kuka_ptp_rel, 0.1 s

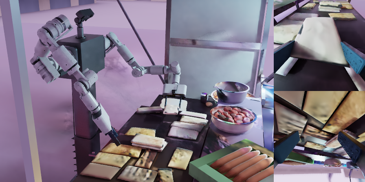R joints 40 63 -83 -97 -1 -12 -50, 457 -503 131, 43 25 -87, -50 86 0, 75. L joints -133 -95 86 -54 -55 85 80, 577 157 60, 13 -88 -47, -99 -14 -1, 86. Camera 990 -1678 847, -32 88 -34, 94 34 0

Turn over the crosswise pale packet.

R: GRIP(74.3)
L: PTP_REL {A1 -0.09, A2 -0.20, A3 -0.39, A4 -0.09, A5 -0.61, A6 0.04, A7 0.03}
L: GRIP(74.6)
